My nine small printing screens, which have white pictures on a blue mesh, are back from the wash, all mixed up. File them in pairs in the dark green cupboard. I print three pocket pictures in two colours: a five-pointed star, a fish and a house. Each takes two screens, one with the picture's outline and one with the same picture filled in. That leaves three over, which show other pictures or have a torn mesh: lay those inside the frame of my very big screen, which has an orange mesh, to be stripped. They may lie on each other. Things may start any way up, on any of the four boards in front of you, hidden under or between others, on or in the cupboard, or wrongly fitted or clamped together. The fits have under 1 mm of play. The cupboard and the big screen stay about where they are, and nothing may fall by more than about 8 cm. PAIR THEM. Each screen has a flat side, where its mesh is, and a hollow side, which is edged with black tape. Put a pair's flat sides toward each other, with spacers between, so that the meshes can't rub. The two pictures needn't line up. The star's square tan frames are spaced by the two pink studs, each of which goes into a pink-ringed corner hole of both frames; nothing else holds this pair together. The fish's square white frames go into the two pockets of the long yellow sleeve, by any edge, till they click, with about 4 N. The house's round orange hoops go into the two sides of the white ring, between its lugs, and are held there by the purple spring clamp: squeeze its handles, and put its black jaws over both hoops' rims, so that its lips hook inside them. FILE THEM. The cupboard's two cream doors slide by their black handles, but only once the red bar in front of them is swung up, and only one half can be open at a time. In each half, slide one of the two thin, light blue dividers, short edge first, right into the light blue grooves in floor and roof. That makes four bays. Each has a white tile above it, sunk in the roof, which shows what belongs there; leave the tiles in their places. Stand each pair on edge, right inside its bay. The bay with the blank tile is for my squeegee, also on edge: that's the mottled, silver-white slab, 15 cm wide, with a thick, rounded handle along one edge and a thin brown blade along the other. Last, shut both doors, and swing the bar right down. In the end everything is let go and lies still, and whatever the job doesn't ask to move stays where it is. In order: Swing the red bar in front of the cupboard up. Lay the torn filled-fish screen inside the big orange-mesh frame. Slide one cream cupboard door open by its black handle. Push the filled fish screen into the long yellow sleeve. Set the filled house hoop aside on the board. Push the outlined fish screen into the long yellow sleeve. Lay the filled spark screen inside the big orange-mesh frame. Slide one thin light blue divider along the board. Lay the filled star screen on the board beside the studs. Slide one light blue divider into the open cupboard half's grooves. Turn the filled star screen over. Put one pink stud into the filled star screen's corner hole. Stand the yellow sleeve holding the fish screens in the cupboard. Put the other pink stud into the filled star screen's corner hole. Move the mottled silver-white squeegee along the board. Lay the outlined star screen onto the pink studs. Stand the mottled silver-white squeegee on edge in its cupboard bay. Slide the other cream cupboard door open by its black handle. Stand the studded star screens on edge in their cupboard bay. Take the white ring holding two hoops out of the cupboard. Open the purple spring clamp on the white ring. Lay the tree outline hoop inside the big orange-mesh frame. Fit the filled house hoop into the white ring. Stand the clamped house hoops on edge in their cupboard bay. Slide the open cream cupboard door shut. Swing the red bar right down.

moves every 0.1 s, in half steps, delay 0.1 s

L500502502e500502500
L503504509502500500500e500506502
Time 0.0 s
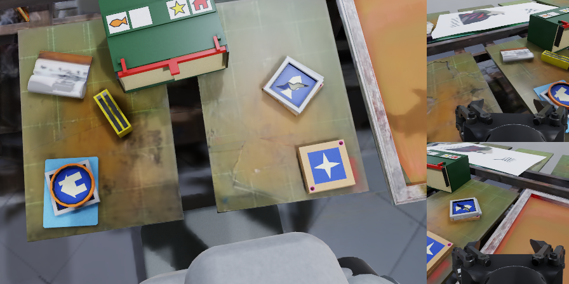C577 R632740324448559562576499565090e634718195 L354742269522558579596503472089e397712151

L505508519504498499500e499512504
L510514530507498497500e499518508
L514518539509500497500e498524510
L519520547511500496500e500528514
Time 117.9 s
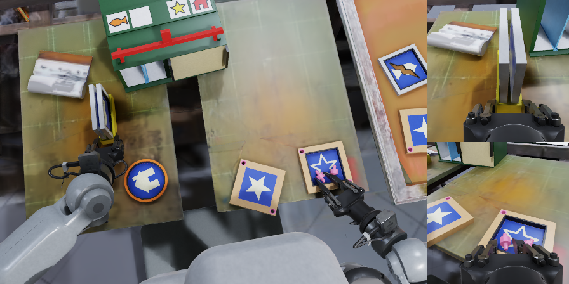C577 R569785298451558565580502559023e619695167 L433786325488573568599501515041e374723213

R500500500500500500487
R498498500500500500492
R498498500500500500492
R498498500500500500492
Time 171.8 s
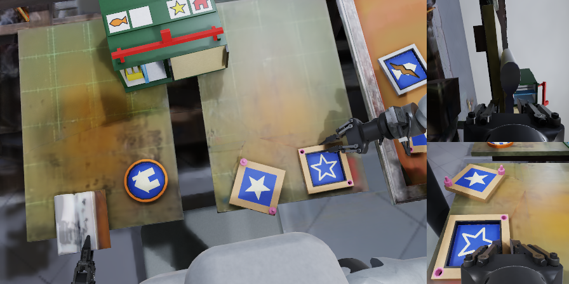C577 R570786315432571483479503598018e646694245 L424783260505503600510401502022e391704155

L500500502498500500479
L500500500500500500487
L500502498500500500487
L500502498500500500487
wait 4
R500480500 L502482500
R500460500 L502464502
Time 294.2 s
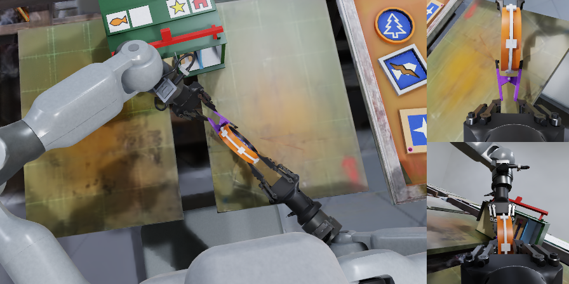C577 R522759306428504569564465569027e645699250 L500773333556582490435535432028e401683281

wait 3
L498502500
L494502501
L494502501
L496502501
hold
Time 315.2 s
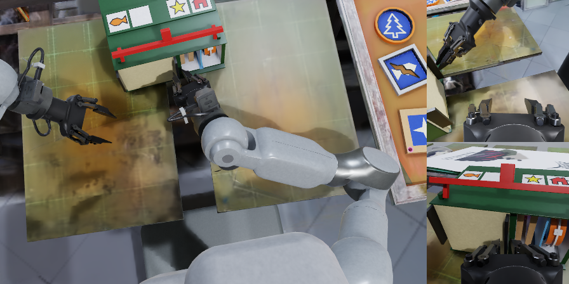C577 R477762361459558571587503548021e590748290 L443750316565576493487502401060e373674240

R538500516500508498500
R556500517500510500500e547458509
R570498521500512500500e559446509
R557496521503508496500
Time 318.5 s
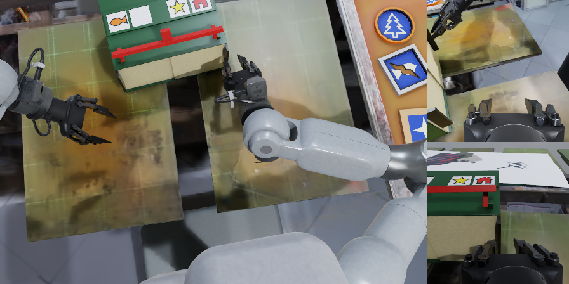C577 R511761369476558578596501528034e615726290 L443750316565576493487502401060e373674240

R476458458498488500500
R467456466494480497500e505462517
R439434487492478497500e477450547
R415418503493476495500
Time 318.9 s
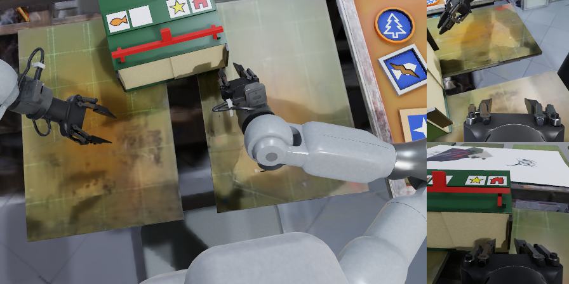C577 R505753360470563571592501538035e612721294 L443750316565576493487502401060e373674240

R394408520496480497500
R383408524496486499500e406430583
R387420521500490502500e412422573
R401424523506494503500
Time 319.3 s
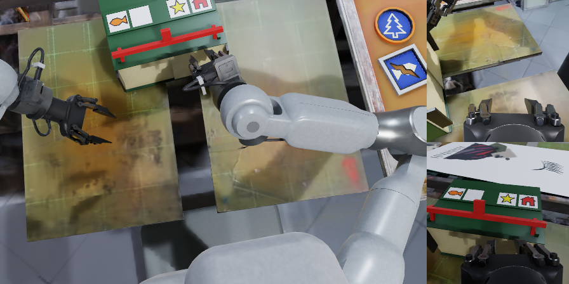C577 R488739364464567565588501547035e600712306 L443750316565576493487502401060e373674240

R427454511
R447470502501498504500e466448523
R472488498e488456510
R490492500
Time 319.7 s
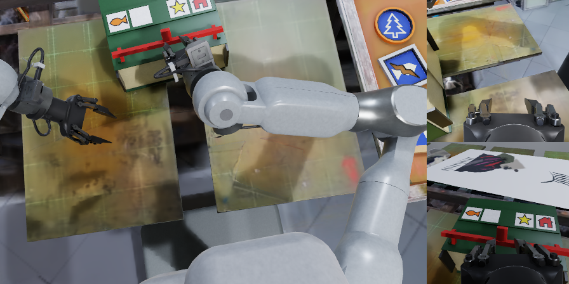C577 R476731366462565566588503548035e590703313 L443750316565576493487502401060e373674240

R494500499
R492500499
R492500497
R494500497
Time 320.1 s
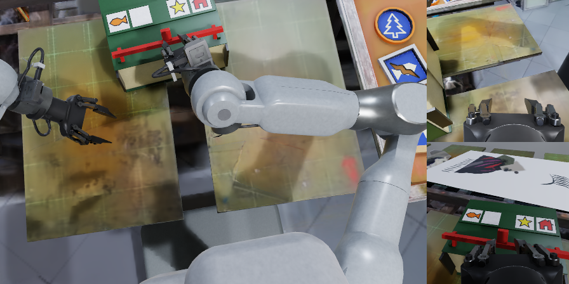C577 R475730366462564566588502548035e590700313 L443750316565576493487502401060e373674240

hold
hold
hold
hold
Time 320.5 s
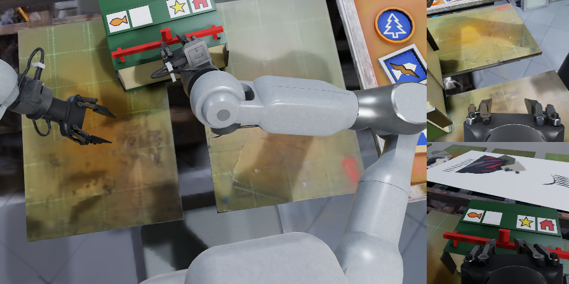C577 R475730366462564566588502548035e590700313 L443750316565576493487502401060e373674240

hold
R495510509
R491516517
R493520517e500470502
R496514510e504458503
R502504512
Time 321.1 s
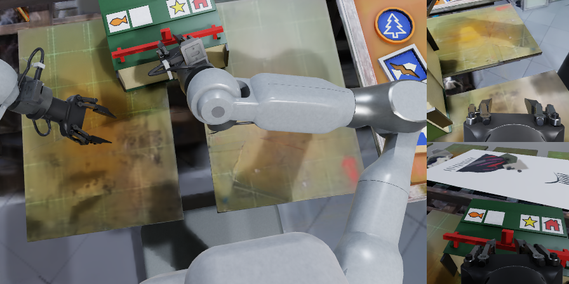C577 R473733368461565566587503549035e589698314 L443750316565576493487502401060e373674240

R500506512
R498508512e500478500
R497510508e500472502
R500504510
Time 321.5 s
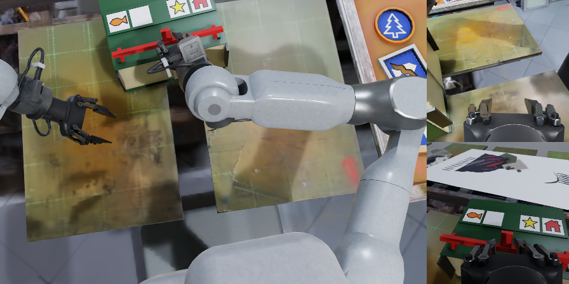C577 R472735370461565566587503549035e589694314 L443750316565576493487502401060e373674240

R498506510
R496506510
R497504504e500488500
Re500488500
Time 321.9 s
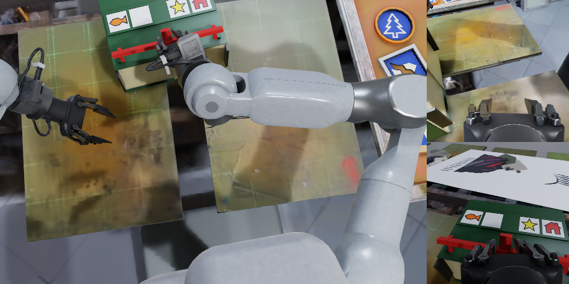C577 R471736372462565566588503548035e589692314 L443750316565576493487502401060e373674240

hold
hold
R500500500500500500485
R500500500500500500485
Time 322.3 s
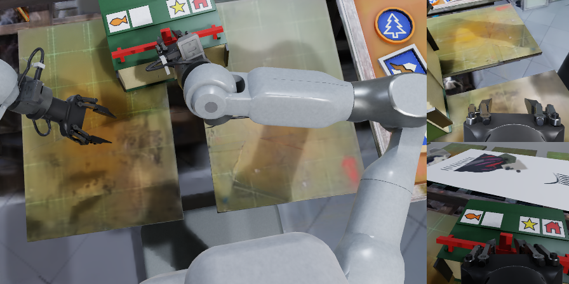C577 R472736372462564566588502548033e589691314 L443750316565576493487502401060e373674240

R500500500500500500489
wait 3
R498500500500498500507
hold
hold
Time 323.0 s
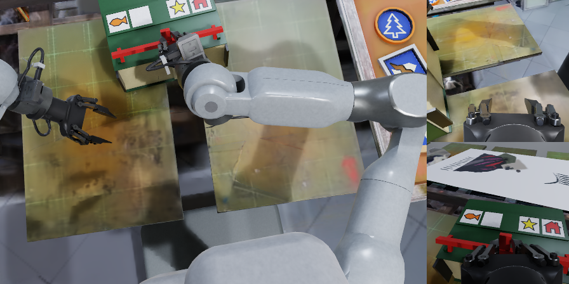C577 R472736372462565566587502549024e589691314 L443750316565576493487502401060e373674240

hold
hold
R505500481506500503500
R512500461510500504500
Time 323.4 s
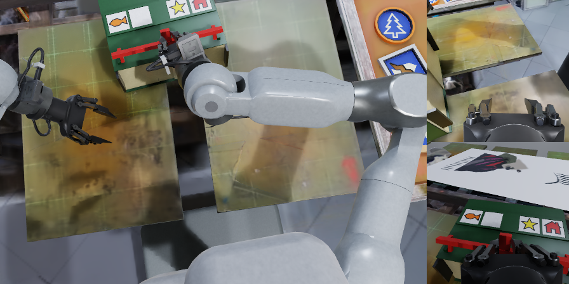C577 R472736372461564567587502548024e589691314 L443750316565576493487502401060e373674240

R514510450508500503500
R514520452508500503500
R513530457508498503500
R510536461504498503500e515506494
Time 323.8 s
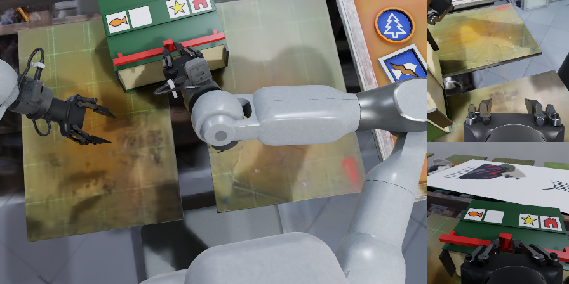C577 R474736364459557572588502548023e592694313 L443750316565576493487502401060e373674240

R509536467502500500500e509502495
R505528479
R504526484498498500500
R504526488500500500500
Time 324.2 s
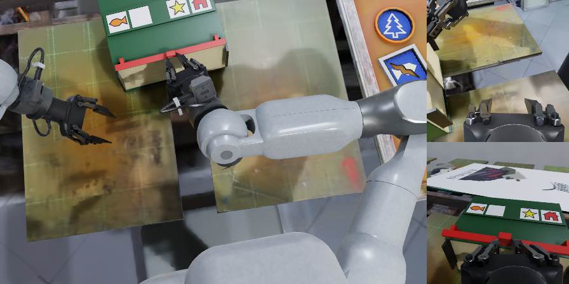C577 R475739360458553574587501549023e594695312 L443750316565576493487502401060e373674240

R504530486
R504532486498500500500
R504530488e502496498
R504530488e502494500
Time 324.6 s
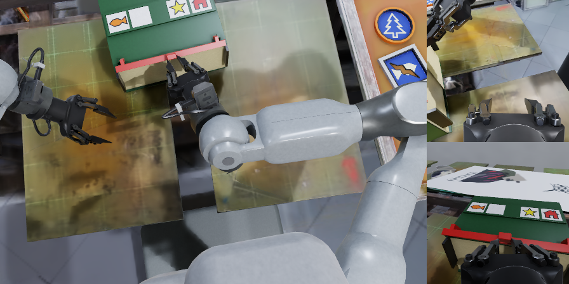C577 R475741359458552575588502548023e595696312 L443750316565576493487502401060e373674240

R504526490500498498500
R501520492
R501518492
R501516494
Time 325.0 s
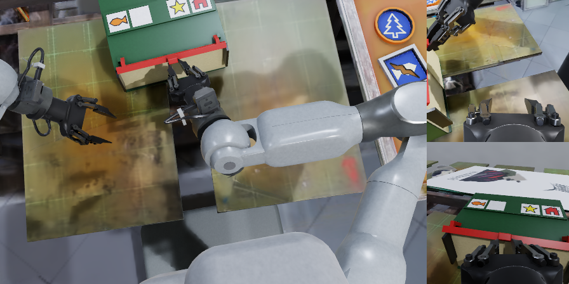C577 R476743358457551575587501549024e594696312 L443750316565576493487502401060e373674240

R501514494
R501514494
R501514494
R501514494
R501514494
R501514494
R501506496496506499505
R500500498494514499500
R498498500496518499500
R496494501500518500500
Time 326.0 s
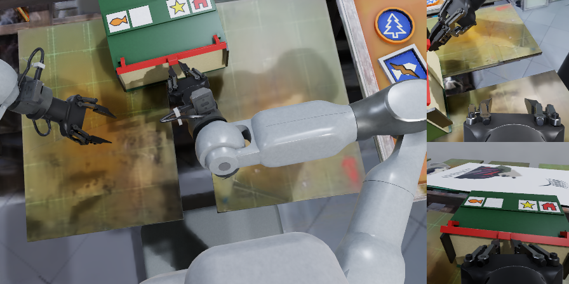C577 R476744358463553576590502543020e591695313 L443750316565576493487502401060e373674240

R496500499500518500500e449474518
R496504497498518500500e447466518
R498498500501508496500
hold
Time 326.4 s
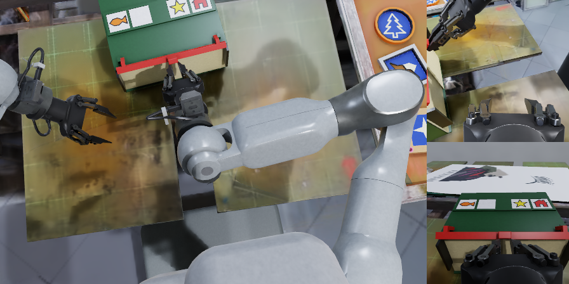C577 R475744358472553580595502532019e582692316 L443750316565576493487502401060e373674240

R504502503
R506502503
R506502503
R504502503
R504502503
